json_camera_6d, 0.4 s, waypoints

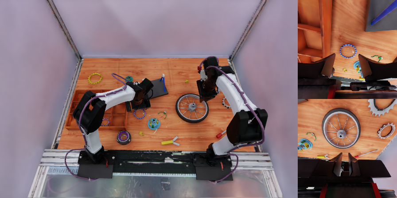R 294 2 904, -2 31 95, 99 -11 6, 22. L -64 59 1001, -8 21 97, 97 -20 13, 85. Camera 936, -2 -51 -86
{"right": {"position": [0.294, 0.002, 0.904], "rotation": [-0.124, -0.945, 0.301, 0.992, -0.112, 0.057], "gripper": 0.022}, "left": {"position": [-0.064, 0.059, 1.001], "rotation": [-0.221, -0.956, 0.191, 0.972, -0.199, 0.126], "gripper": 0.085}}

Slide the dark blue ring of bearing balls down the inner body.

{"right": {"position": [0.294, 0.002, 0.904], "rotation": [-0.124, -0.945, 0.301, 0.992, -0.112, 0.057], "gripper": 0.023}, "left": {"position": [-0.058, 0.068, 1.004], "rotation": [-0.218, -0.957, 0.192, 0.973, -0.197, 0.125], "gripper": 0.085}}
